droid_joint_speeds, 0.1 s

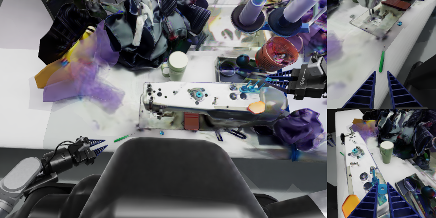R joints 58 -130 -24 -64 -21 -80 -26, 414 -369 333, 34 80 -49, 92 -39 0, 19. L joints 45 62 3 -120 -58 -34 6, 195 257 81, 46 -66 -59, -82 -57 0, 25. Camera 120 -15 865, 30 1 -95, 4 -100 0

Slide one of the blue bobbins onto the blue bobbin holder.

[0.20, -0.05, -0.04, 0.01, -0.11, 0.03, -0.14, 1.00, 0.00, 0.00, 0.00, 0.00, 0.00, 0.00, 0.00, 0.74]
